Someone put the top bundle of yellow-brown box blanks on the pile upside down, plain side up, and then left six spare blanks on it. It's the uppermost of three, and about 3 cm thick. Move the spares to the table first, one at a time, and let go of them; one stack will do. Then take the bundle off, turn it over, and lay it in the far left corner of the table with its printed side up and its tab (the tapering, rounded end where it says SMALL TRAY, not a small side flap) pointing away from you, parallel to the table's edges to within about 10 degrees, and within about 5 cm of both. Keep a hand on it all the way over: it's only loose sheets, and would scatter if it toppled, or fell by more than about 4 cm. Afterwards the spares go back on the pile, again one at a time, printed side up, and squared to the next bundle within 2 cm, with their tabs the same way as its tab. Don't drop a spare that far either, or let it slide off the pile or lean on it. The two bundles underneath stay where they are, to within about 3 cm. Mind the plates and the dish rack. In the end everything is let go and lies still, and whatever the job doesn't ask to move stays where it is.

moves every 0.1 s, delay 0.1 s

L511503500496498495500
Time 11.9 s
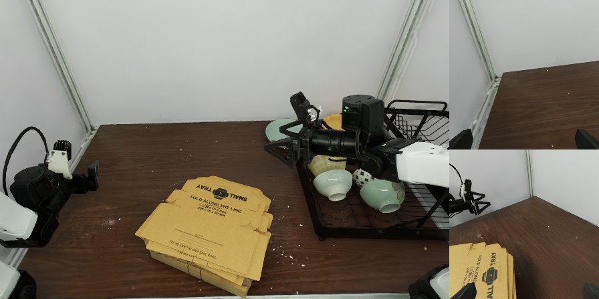C541 R524603379415524548551512585095 L390632391498513599599515500095

L522507500492496489500
L544504501488495479500
L557494504488494470500
L565482505490493461495
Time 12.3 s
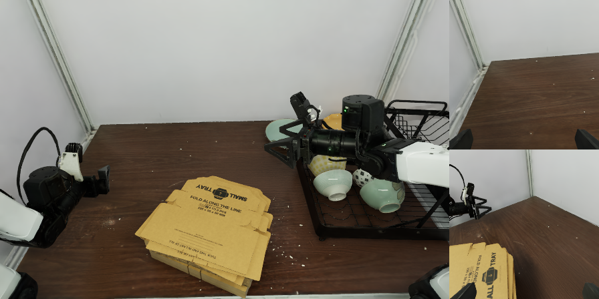C541 R524603379415524548551512585095 L404635390503524597600502496095

L568479503489491455495
L567478494489493454487
L568474489491495454490
L563470481493496454485
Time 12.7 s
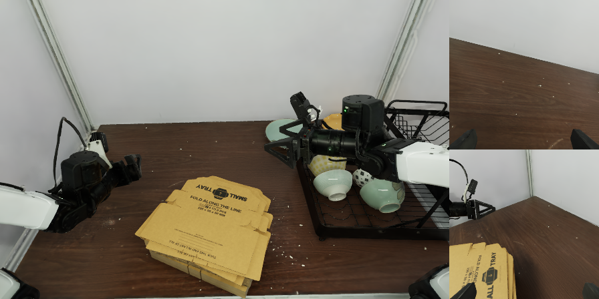C541 R524603379415524548551512585095 L429629389516531594592462497081

L560467477495497453491
R495511502497500495485 L555466470495497452486
R489522504494500490485 L552464466496497450491
R486530507492500484478 L546464460496497449485
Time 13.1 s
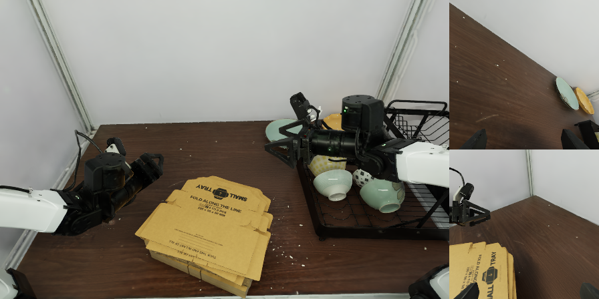C541 R524606379416528547552514585080 L449625378531529590570428499064

R483527508492499481487 L541464456497496448490
R485521508493499480481 L532466448497495448484
R488519507493499479488 L524471441497494449490
R489522505492499478482 L510484433495494455485
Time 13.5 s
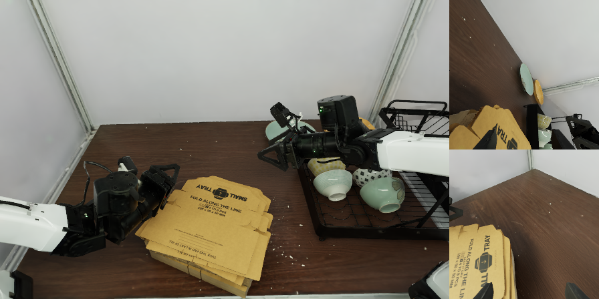C541 R518615382422547542553513584057 L465621361545518587534406502046

R490525503491499477488 L500491430495494460491
R490528503490499477480 L489505428495495473494
R490529503490499477487 L482515428496496484500
R491528503491500479481 L481513436498498491500
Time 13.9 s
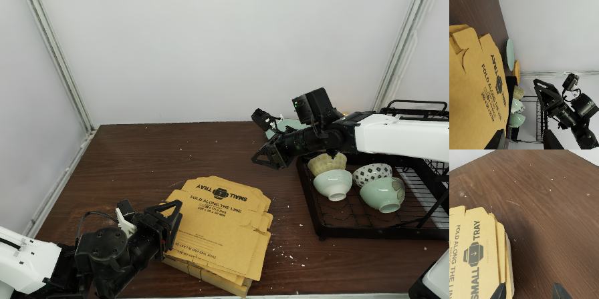C541 R514623383434566535555511583034 L468624334554512583510401507037

R491527503493500482488 L482508445499500495500
R495516500496499488492 L487501459500501496500
R498506500499499493500 L491498467500502498500
R500496500501499497500 L492498483
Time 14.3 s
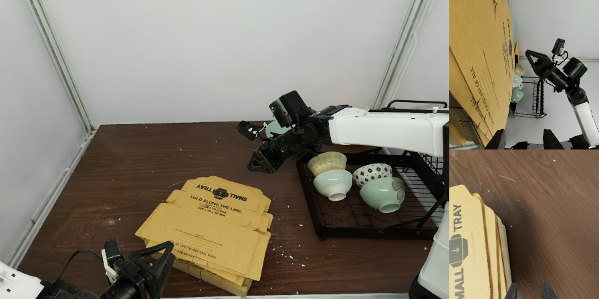C541 R513632383444578529556510582023 L466626316561510578505400508037

R498491502 L492499494
R496489503503499500500 L493498502502496500500
R496489503503499500500 L495497503502497500500
R495490503503499500500 L496497502501497500500
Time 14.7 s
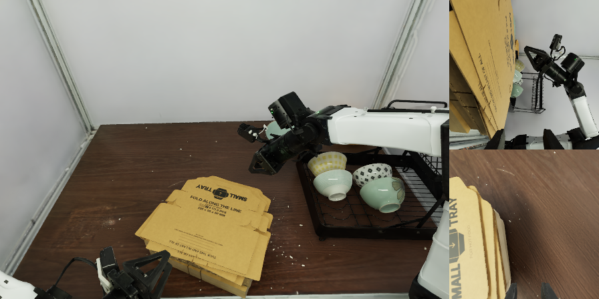C541 R513631384445578529557509582023 L466626314562509578504400509037

R497494501 L496498502502498501500
R498499499 L496499502502498502500
L497499501
L498499500
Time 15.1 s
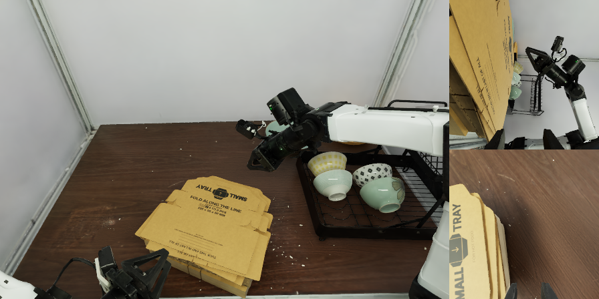C541 R512630384445578530556507583023 L465625315560509580504400508037

hold
hold
hold
hold
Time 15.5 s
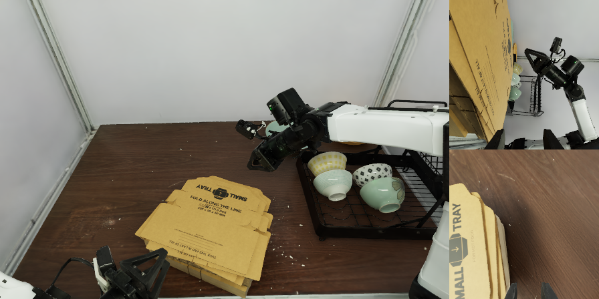C541 R512630384445578530556507583023 L464625315560508580505400507037

hold
hold
hold
R500507500 L501504499499500498500
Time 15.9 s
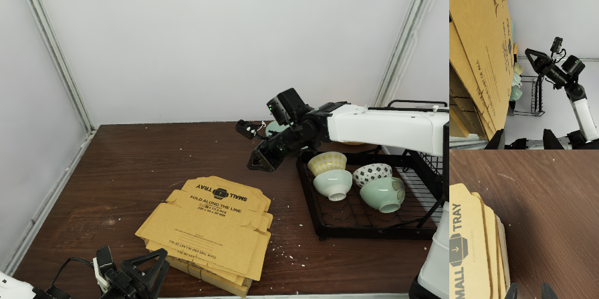C541 R512630384445578530556507583023 L464625315560509580505400507037

R499514500 L502508498498500496500
R499518500 L502512498498500495500
R499522499 L503516498498500493500
R501521499 L502514498497499491500
R501517499 L503511497496499489500
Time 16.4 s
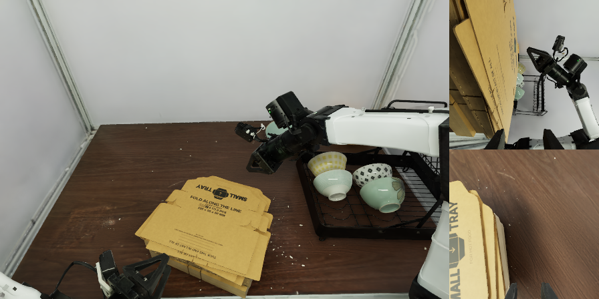C541 R512633384445578530555507583023 L465631314560508580505400507037

R500516500 L502510497497499491500
R501519500 L501513498497499493500
R501522500 L500519499499500499500
R501523499 L499523499501500502500
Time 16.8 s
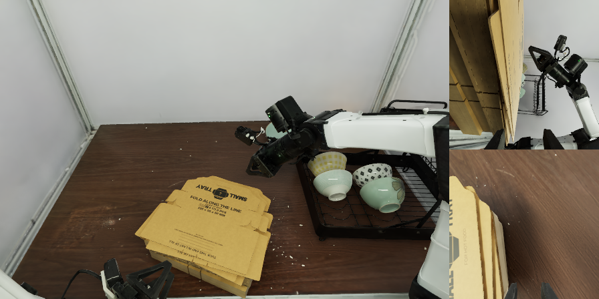C541 R512636384445578530555507583023 L465636313560508580503400507037

R501518500 L499517499
R501513500 L499510499
R501509500 L500500500499500497500
R501509499 L500498501498499496500
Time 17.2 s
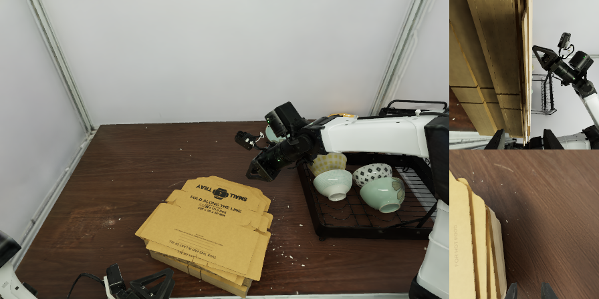C541 R511638384445578530555507583023 L465640313560508579507400505037

R502508498
R502508498
R502505498
R501502499
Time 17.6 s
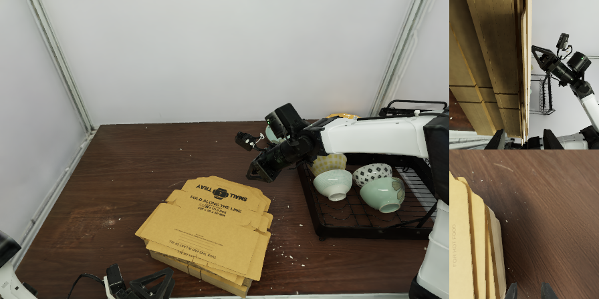C541 R511639384445578530555507583023 L465640313560508580506400506037

R501501499
R501500499
hold
hold
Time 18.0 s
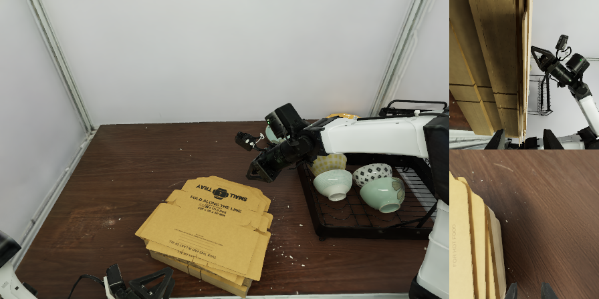C541 R512639384445578530555507583023 L465640313560508580504400507037

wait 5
R495500493500498500500
R489500487500496500500
R484500482500494500500
R482500479499493501500
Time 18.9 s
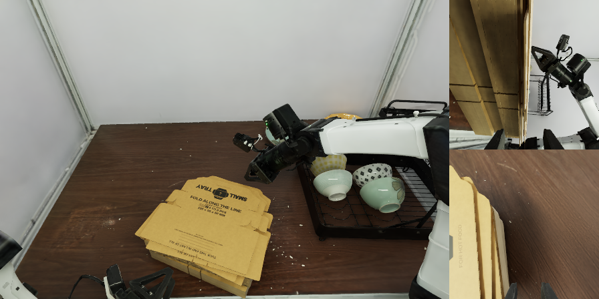C541 R509639381444578529553507585023 L465640313560508580504400507037

R483500480499493501500
R484500480499494501500
R484500479499493500500
R483500478499493500500
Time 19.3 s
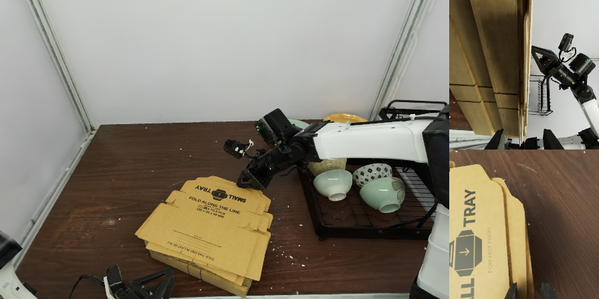C541 R503639375442578525547507588023 L465640313560508580504400507037

R484500478499493500500
R484500477499493500500
R485500476499493500500
R485501475499493500500
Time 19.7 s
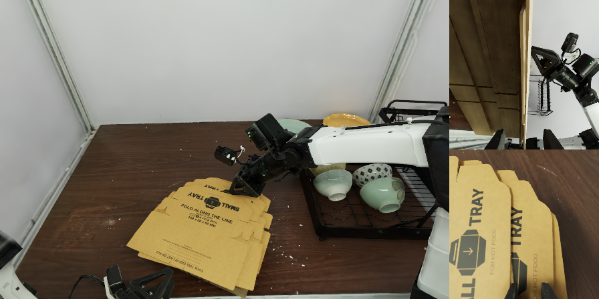C541 R498639369441578521541506591023 L465640313560508580504400507037

R490501482499495500500
R495501489499497500500
R500501496
R502501499
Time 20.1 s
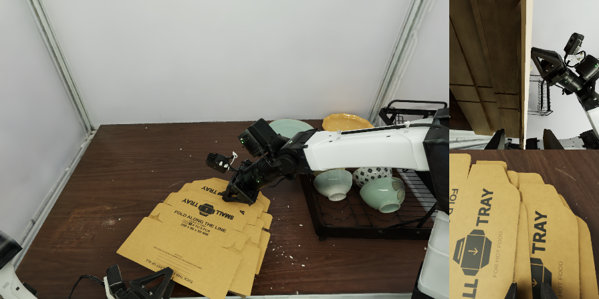C541 R495639365440578519537506593023 L465640313560508580504400507037

R502501499
R502501499
R502501499
R502501499
R502501498
R501501498
R501501497
R501501497
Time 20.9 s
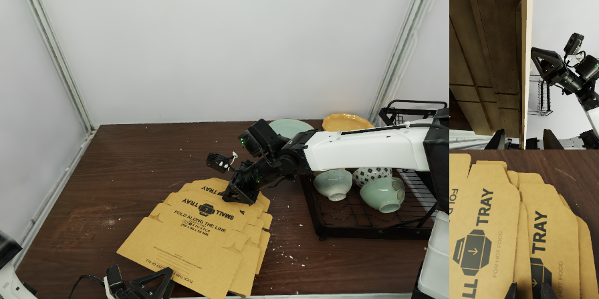C541 R495639365440578519537506593023 L465640313560508580504400507037

R501500498
R501501498 L505500497500501501500
R501501498 L510500495
R501501498 L516500492500502501500
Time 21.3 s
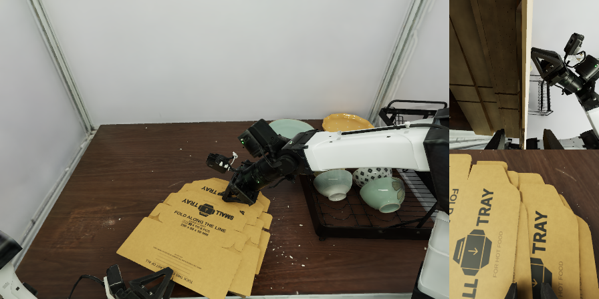C541 R495639365439577518536506593023 L465640313560508580505400506037

R501501498 L521498490499503500500
R501501499 L523497489498504499500
R501501499 L522497489498504500500
L520499490498504500500
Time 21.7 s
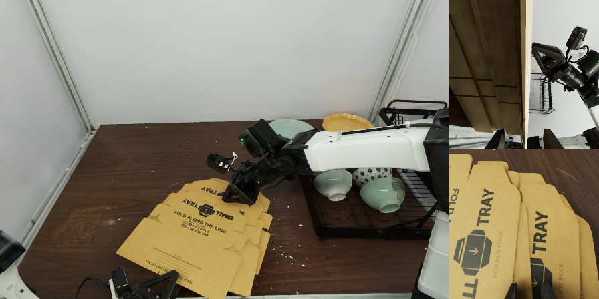C541 R494639364439577518536507593023 L469640311560509579505400507037

L518499491498504500500
L514500493498503499500
L511499494498503499500
L510498494498502498500
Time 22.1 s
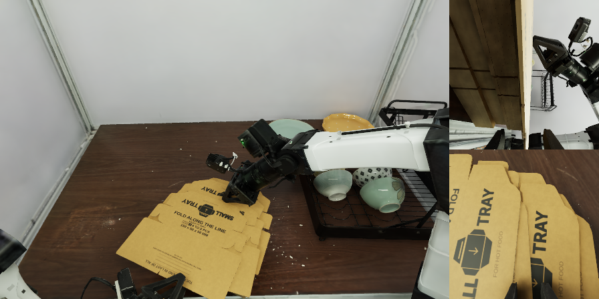C541 R494639364439577518536507593023 L471641310561509578507400506037

L509497495498502498500
L509497495498502497500
L508497496498502497500
L507497496498502497500
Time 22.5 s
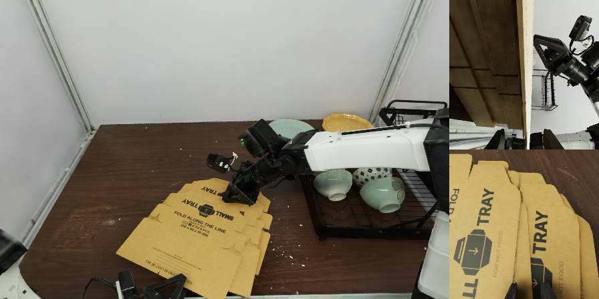C541 R495639364439577518536507593023 L472641310562510578508400506037

L505497497498501497500
L503497498
L502498499
hold
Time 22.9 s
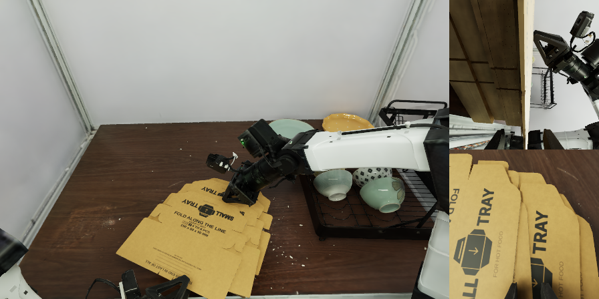C541 R495639364439577518536507593023 L474640309563510577506400508037

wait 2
R496490505502500503500 L500495500
R491481509505500506500 L500491500
R491479508505500506500 L500486500501500500481
R491477508505500506500 L499481499501500499481
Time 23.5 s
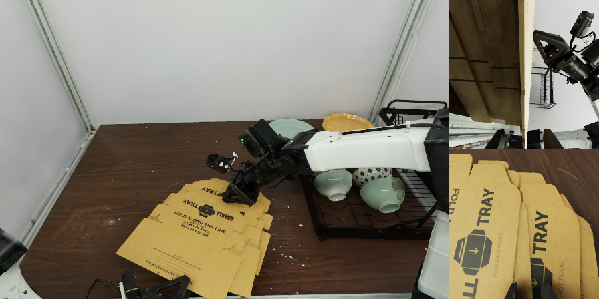C541 R495639364439578517536507593023 L474639309563510577505400508031

R497472516505501506500 L499479499502500500470
R503467526505503506500 L498479499503500501481
R517461538505508507500 L498479499504500502492
R528455547507511508500 L498478499505500503500
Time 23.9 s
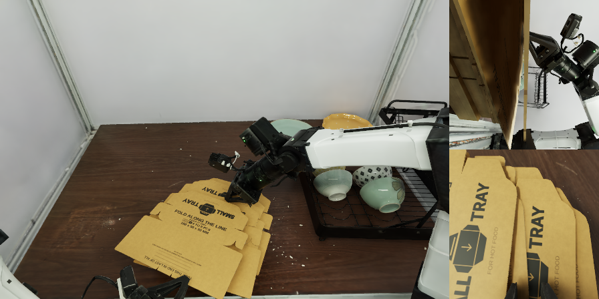C541 R498638367442580517539509591023 L474634309563508577502400509002

R539457542508514508500 L504473505505503504500
R546461534509515509500 L510469511505506505500
R550470523509515508500 L516468532503510504500
R555482517507516506500 L519470550503513503500
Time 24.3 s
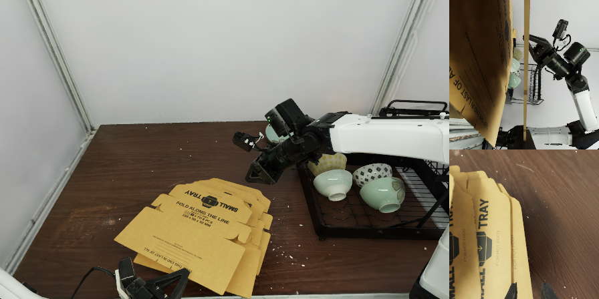C541 R515631375444578527553509584023 L476625312566506575501400507002

R550486518507514506500 L517481564503515504500
R545487519507512506500 L517491565504518504500
R534487519508509506500 L513503567503518507500
R523486517508505505500 L510510569502516508500
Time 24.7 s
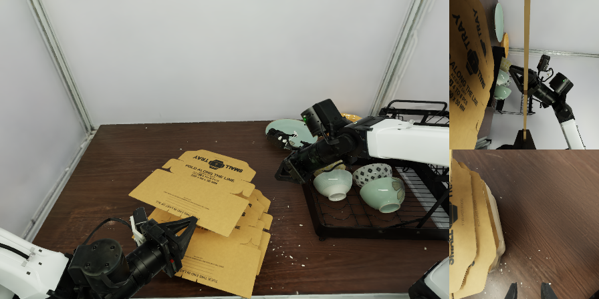C541 R533632377449578535566510575023 L478619338568505573500400507002

R509485514508502505500 L508514570499515508500
R499485513509499505500 L511515570497515508500
R495486511508498504500 L509512571495516507500
R494486512508498504500 L507509572494517507499
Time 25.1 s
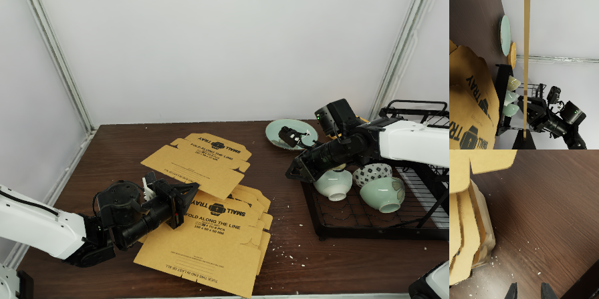C541 R537632377449578536568511573023 L476624366570513570508401511002

R494485513509499504500 L504500576496516505499
R494485513509499504500 L503493578498516503499
R495485513509499504500 L501487582504513499499
R495486512508499504500 L500485585510510497499
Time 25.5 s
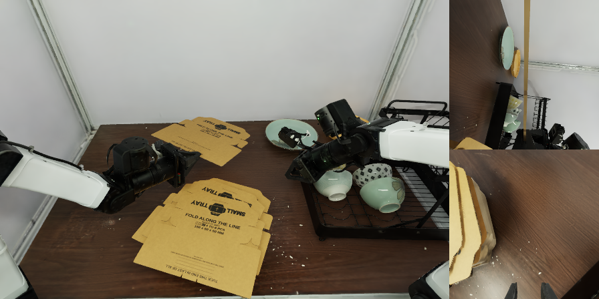C541 R537631377448577537567510573023 L475623395575517564510401514002

R496488511507499503500 L501518562507509499499
R496492508505500502500 L504548539503508501499
R497495505503500502500 L506565512500508503499
R499497502 L506565501499507503499
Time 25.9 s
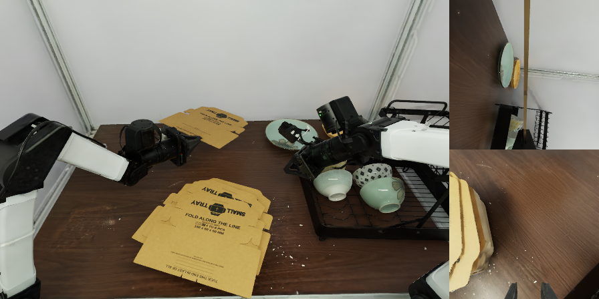C541 R536629380446573541566507574023 L474638412577520560512402517002

L506543499502506502499
L505524500504504500499
R501502499 L504503502506503499499
R501502499 L503499501504503499500
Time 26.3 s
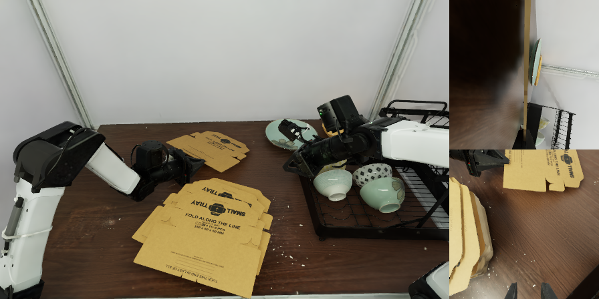C541 R535628380445572542566507575023 L475653412578524557515403520002

R501502499 L502497500503502499500
R501502499 L502497500503502499500
R501502499 L502497500503502499500
R501502499 L502497501503502499500
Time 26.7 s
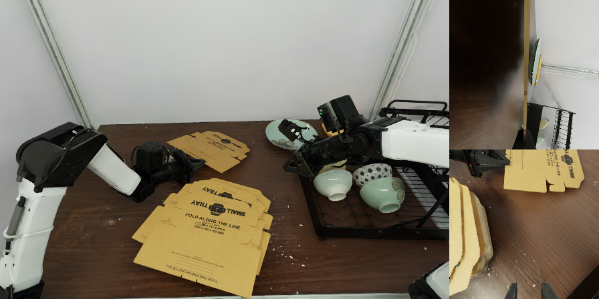C541 R535628380445572542566507575023 L475653411579524557515403520002

R500502499 L502496501503502499500
R500502499 L501496501503501500500
R500502499 L500496501
R500502499 L499496502
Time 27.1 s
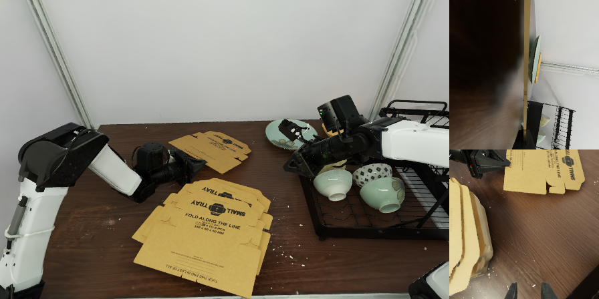C541 R535628380445572542566507575023 L476653411580523556515403518002

R500502499 L499496502
R500502499 L499496502
R500502499 L499497502
R500502499 L499497501
